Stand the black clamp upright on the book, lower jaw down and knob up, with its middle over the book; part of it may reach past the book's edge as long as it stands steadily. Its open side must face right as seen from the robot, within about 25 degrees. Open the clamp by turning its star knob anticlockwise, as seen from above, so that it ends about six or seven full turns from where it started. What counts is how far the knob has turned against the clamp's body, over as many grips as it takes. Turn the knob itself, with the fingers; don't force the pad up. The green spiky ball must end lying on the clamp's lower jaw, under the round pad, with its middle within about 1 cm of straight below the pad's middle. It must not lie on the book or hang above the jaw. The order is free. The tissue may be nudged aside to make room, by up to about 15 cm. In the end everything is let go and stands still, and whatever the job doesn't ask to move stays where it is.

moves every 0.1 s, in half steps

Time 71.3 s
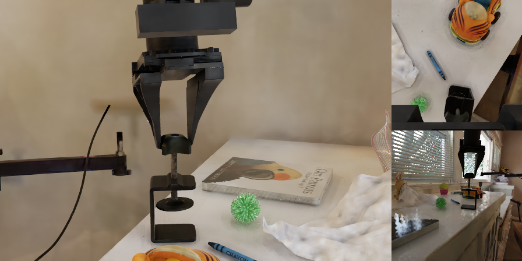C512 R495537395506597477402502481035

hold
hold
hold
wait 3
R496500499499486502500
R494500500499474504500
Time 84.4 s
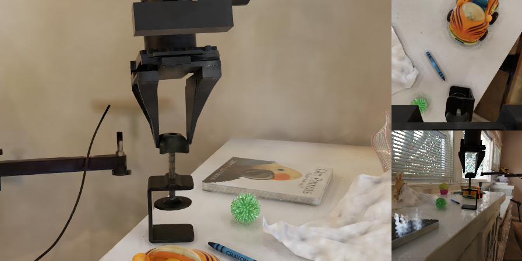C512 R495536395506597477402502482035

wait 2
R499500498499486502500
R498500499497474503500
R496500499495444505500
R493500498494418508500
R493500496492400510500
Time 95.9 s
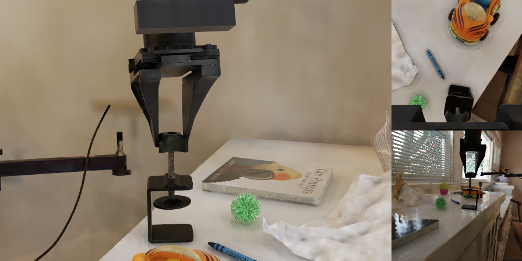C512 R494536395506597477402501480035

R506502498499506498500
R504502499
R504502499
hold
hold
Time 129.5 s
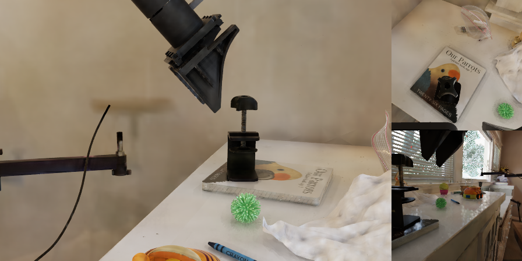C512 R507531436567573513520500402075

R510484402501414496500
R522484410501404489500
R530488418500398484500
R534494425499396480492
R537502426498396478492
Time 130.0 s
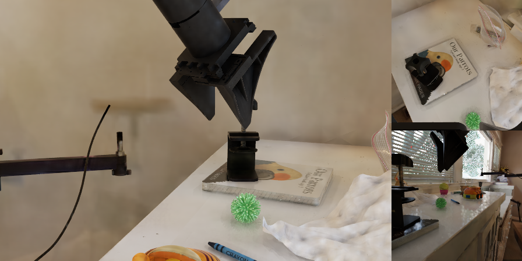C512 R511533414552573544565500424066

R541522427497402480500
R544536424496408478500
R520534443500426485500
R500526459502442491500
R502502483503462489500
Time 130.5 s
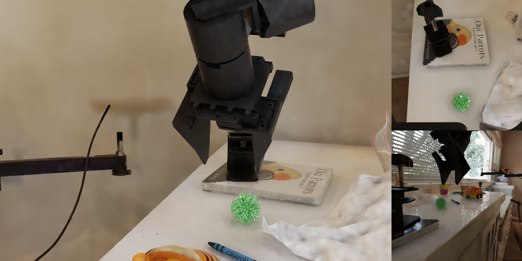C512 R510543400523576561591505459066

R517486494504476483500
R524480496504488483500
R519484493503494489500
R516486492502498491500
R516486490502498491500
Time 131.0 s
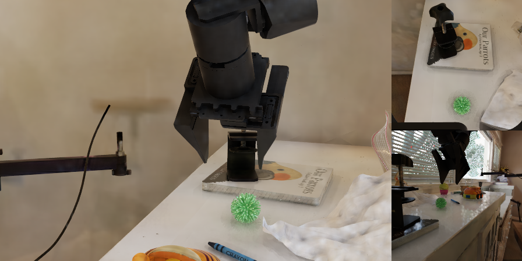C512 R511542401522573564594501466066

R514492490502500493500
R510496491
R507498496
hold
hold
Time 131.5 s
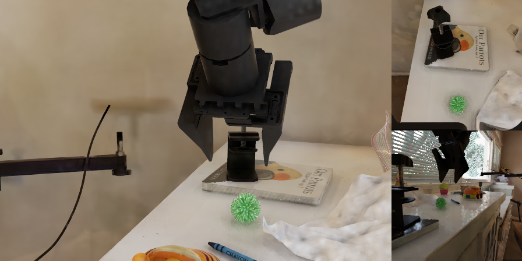C512 R513541400524572565594499466066

hold
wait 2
R497510503499500502500
R495520503
R492544510498500509500
R484568517499500513500
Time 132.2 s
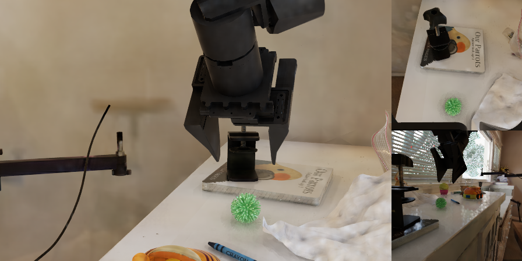C512 R515542400527571565594496466066

R477568514498500517500
R475570517498500517500
R485560521499500511500
R483548521498500509500
R478550520499500511500
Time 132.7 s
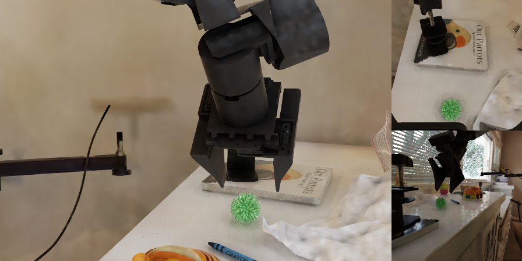C512 R516550401526571565594496466066

R480550520499500511500
R479546516497500511500
R475546517497500513500
R475544517497502511500
R477542516497502511500
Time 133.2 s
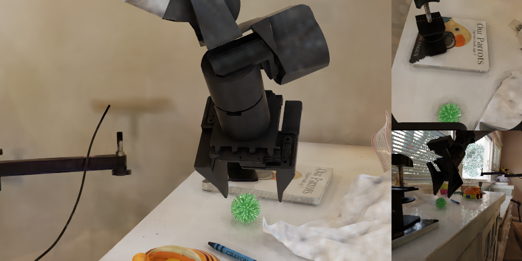C512 R517554403527571566594496466066

R475544515497502513500
R481540513496500509500
R483538513496500507500
R480534509496500509500
R475532508497500511500
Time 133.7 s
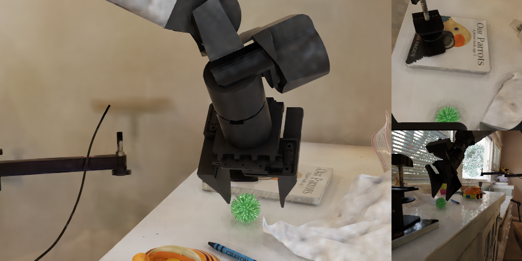C512 R519556404528570566594495466066

R475530508497502511500
R475528507497502511500
R475526507497500511500
R475526507495500512500
R479520506496500509500
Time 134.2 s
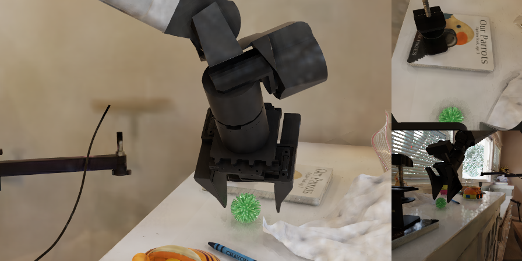C512 R517558405526571566594497466066

R486516504495502505500
R491510498
hold
R503494497
R506492498
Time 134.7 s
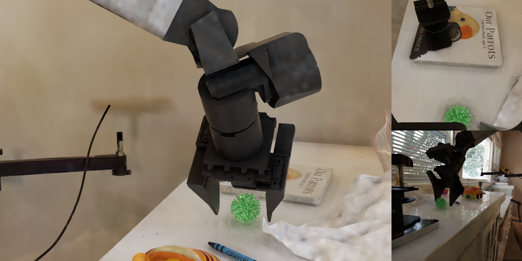C512 R515561405524573564594500465066

R504492501
R504492501
R502492501
R502494499
R502494499
R502494501
R502494501
R502494499
R502494499
R502494501
R502494501
R502494499
R502494499
R502494499502498499463
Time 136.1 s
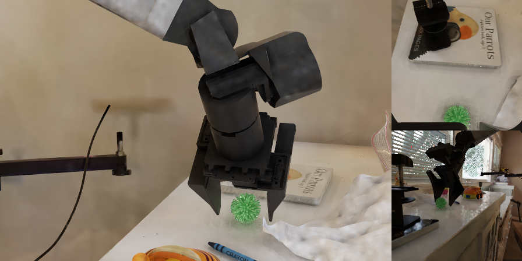C512 R515561405524573564594499465059

R500494500502498499463
R502494501502498499478
R502494501
R502494501
R504494501
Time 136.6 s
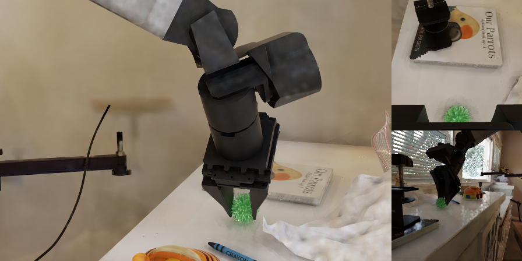C512 R515561405524573564594500465028

R504494501
R504494501
R506486500501500498500
R509476502501500496500
R498456515513498495500
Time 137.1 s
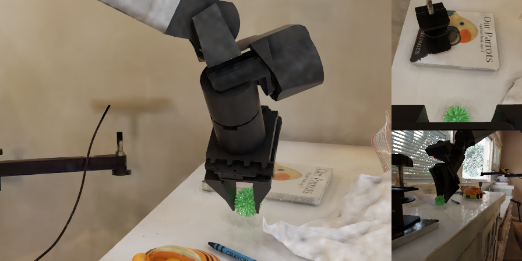C512 R516558406524572565594499466028

R485438529524496496500
R468448545537496501500
R454464555547494506500
R453492558550494510500
R459510556548494510500
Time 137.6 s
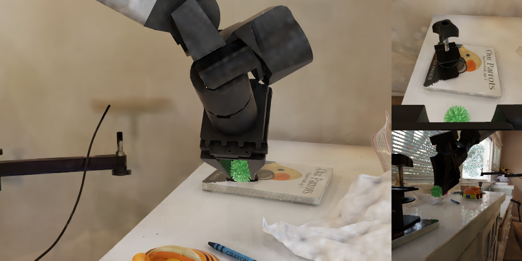C512 R515551415525553581596499471028

R465514548542496510500
R468506545535496509500
R471506541529496509500
R473510538527498509500
R472520542524498512500
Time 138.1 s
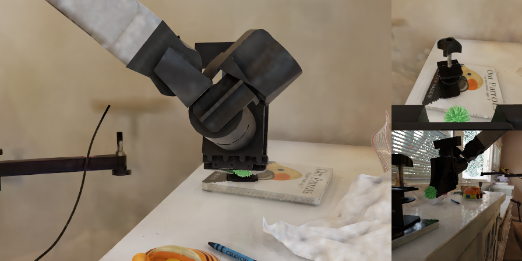C512 R516550421527532591596497472028

R467532548519496518500
R469542547516496521500
R471554541510498524500
R471570530507498527500
R469578525505500528500
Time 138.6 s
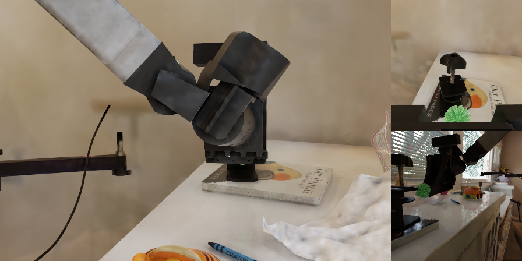C512 R517549429526522594597497474028

R471570516502500524500
R475560515503500520500
R481548513503500512500
R483548515503498510500
R481550515501498512500
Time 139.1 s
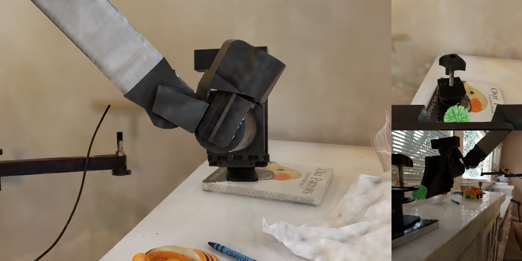C512 R518549431526519595596495474028

R481552513501498512500
R480552511500498515500
R479552507500500516500
R477552506500500516500
R477552506498500517500
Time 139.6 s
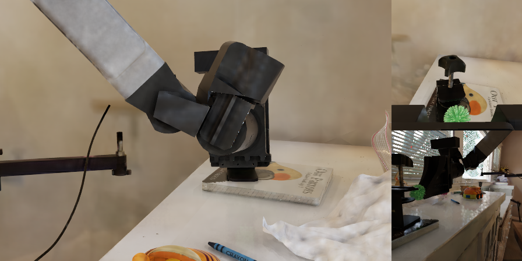C512 R518549431526518595596494474028

R475554507498500517500
R479548506498500515500
R486532502499500511500
R498510499
R503496497
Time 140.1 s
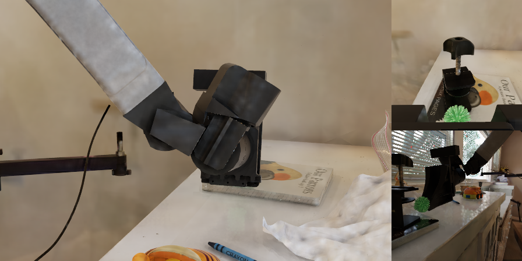C512 R515556432524520595597502475028

R503496497
R504496499
R504496499
R504496499
R504496499
R504496499
R504496499
R504496499
R504496499
R504496499
R504496499
R504496499
R504496499
R504496499
R504496499
R504496499
R503498505
R505500511
R507504525
R508506539
R505508536
R503512534
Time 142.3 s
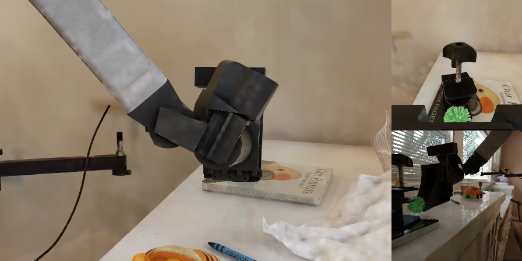C512 R516556436524520595597500475028

R508512529
R509508527
R505508528
R505508526
R505508526
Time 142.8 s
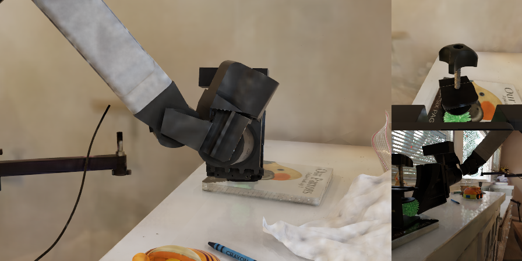C512 R517556440525521595597501474028

R505508526
R504508524
R504506524
R503508518
R502508514
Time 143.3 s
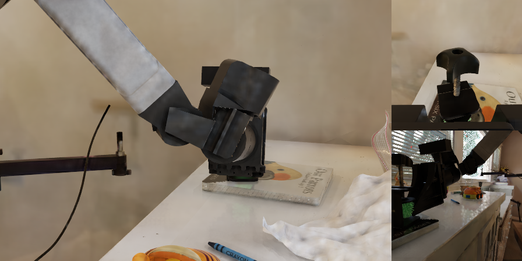C512 R518556442525521595597501474028

R499508511
R499508511
R499508511
R499508511
R498508509
R499504504
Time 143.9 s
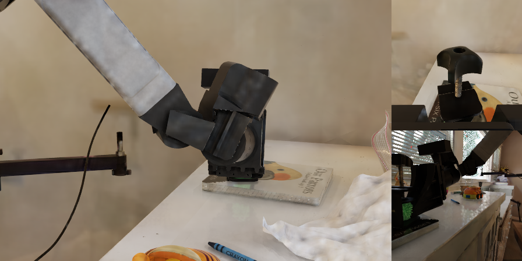C512 R518557444525521595597501475028

hold
hold
hold
R500502500500500500526
R500500500500500500526
R500500500500500500513
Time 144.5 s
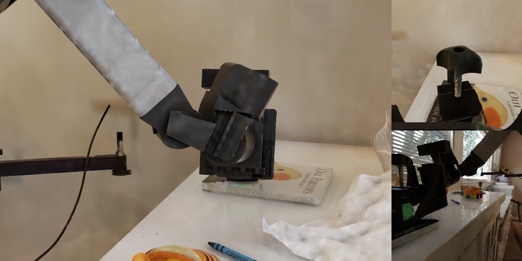C512 R518557444525521595597501475057

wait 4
R499500496
R497500490
R496500476
R492500463
R488498454
R483496442501498498500
R481474435
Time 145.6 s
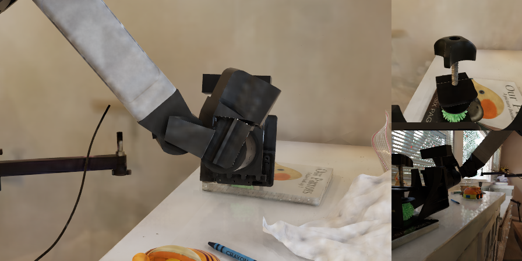C512 R518559439525521595597502474055

R480446437502496491500
R483408434503498487500
R485378436503496481500
R483392449502496485500
R478422464503494489500
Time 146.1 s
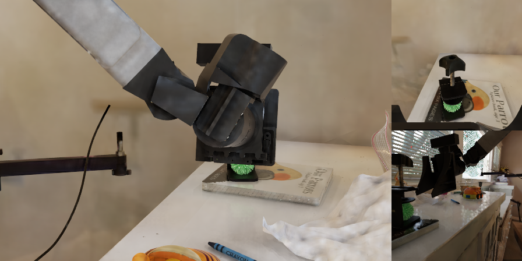C512 R516547429526521594596501473055

R477454477501494498500
R476470479501496502500
R485466481
R494458483504498491500
R494458483504498491500
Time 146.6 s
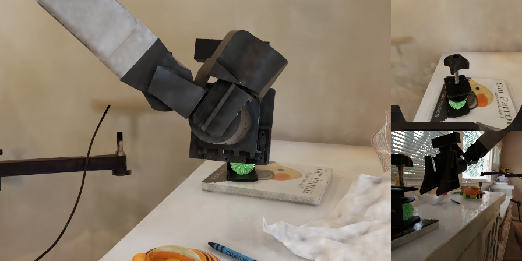C512 R514547428524523594597505474055

R494458483504498491500
R494458485504498491500
R494458485504498491500
R493466487502498493500
R490484494
R491504498
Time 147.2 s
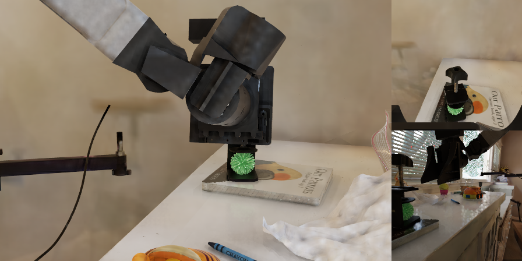C512 R514540426524520595597500475055

R492514500
R494514500
R498510499
R500506500
R500504500
R502504499
R502504499
R502504499
hold
R502504499
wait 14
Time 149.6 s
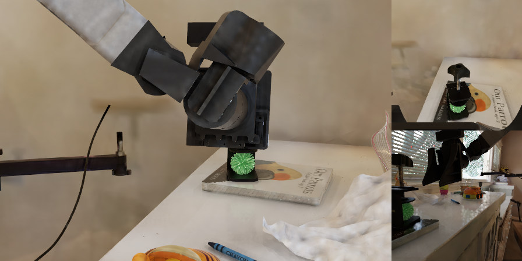C512 R513542426524520595597501475055

hold
hold
hold
hold
hold
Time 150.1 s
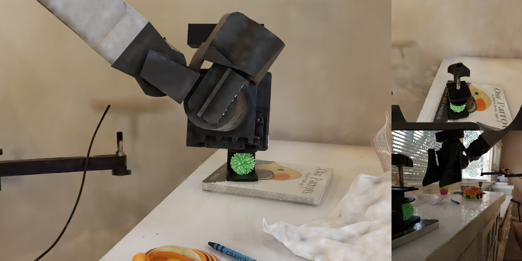C512 R513542426524520595597502475055

done
